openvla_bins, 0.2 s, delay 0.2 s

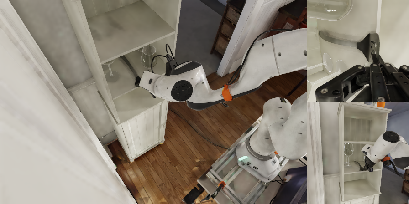R -36 -89 911, -37 -17 91, 35 88 31, 3. Camera 1396, 0 -53 -85

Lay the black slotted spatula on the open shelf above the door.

129 129 125 128 128 128 1
